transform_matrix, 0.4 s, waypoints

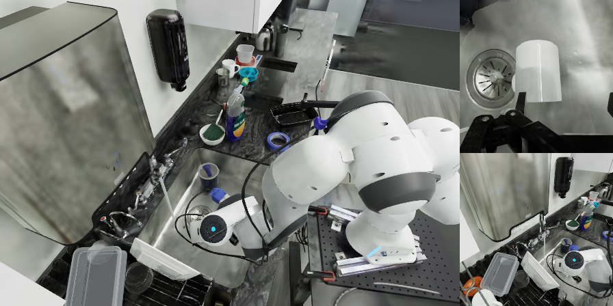R 512 18 -41, 2 -45 -89, -85 46 -25, 86. Camera 422 471 867, 9 -68 -73, -99 -14 0
matrix: -0.522 -0.853 0.023 0.512 -0.766 0.456 -0.453 0.018 0.376 -0.254 -0.891 -0.041; gripper: 0.086

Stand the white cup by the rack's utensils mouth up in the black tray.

matrix: -0.497 -0.864 0.076 0.529 -0.770 0.400 -0.498 0.032 0.400 -0.306 -0.864 -0.054
